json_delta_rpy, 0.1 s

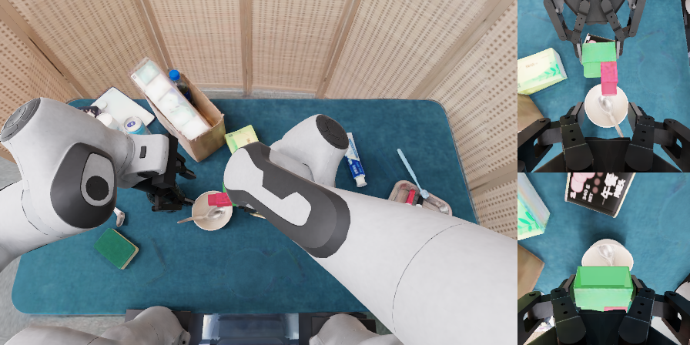R 354 37 182, -6 48 -88, -99 -12 0, 57. L 334 152 257, 3 -43 -90, -100 -6 0, 51. Camera 151 -4 855, 36 0 -93, 4 -100 2

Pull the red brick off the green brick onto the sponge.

{"right": {"position": {"x": 0.4, "y": 0.4, "z": 0.0}, "grip": 0.20}}
